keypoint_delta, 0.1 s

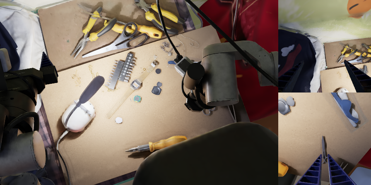R 181 1005 139, 0 100 0, 76 0 65, 16. L -269 796 202, -14 58 80, 99 0 17, 103. Camera 1033, 0 99 15, 100 0 0

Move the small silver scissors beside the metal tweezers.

R497506502496500497501500505
